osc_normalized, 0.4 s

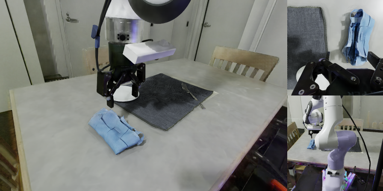R 502 315 86, -1 0 -100, -14 99 0, 88. Camera 186 518 314, 66 -58 -48, -63 -77 7

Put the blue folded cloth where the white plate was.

[-0.059, 0.095, 0.007, -0.005, -0.001, -0.019, -0.99]
